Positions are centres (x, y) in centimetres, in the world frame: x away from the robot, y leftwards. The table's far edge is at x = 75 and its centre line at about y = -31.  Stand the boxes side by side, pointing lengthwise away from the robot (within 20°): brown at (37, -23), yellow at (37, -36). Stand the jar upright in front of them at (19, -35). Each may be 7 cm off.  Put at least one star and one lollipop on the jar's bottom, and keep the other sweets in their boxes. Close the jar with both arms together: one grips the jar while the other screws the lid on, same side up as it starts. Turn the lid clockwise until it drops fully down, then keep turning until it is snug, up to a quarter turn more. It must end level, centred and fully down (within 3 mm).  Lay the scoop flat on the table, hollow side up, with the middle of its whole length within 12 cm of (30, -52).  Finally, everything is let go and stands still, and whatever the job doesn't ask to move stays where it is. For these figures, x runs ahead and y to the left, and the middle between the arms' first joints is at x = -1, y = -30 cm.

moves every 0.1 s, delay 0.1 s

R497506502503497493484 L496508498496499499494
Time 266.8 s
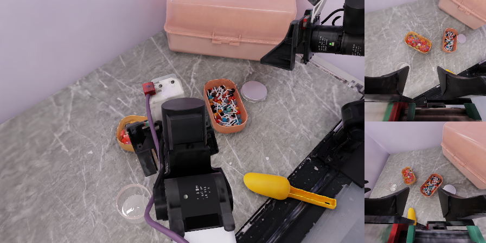C555 R551618391418531548556527578086 L495624332481557580594487532086

R494512505505493486484 L493517497492498498494
R488523510510487473460 L486533494483495495484
R483526513515481463468 L478547491476493493488
R479526513517474458460 L472559486469491491476
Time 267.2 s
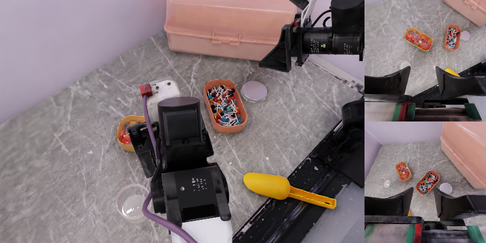C555 R549624393422543545556515582052 L493630331480564574593488536073

R480527513517469456477 L471564483466491490484
R484528515515465457479 L473559483467492491477
R486528517513462457491 L476552484470493492488
R487531517509459458495 L481536488477495494486
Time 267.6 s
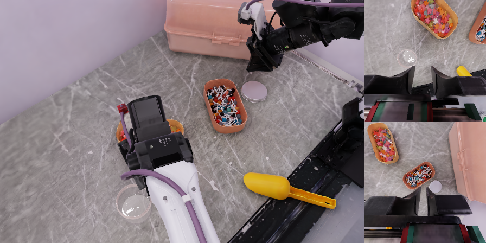C555 R542637398438571533532484593016 L484651327482588543587494549046

R488533516505456458500 L483523492484496496494
R491534515499454460500 L487506496492498499500
R493534515495452462500 L491497499497499500500
R496535512491454465500 L494493500
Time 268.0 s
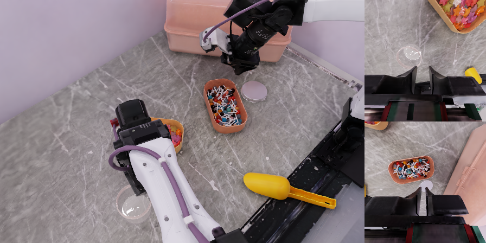C555 R536649405464592517487477596014 L481661324486596526584498554037

R499536509489456468500 L494492501
R504532502491468478500 L495493500
R507526498493479487500 L495493500
R508511495496488494500 L495494500
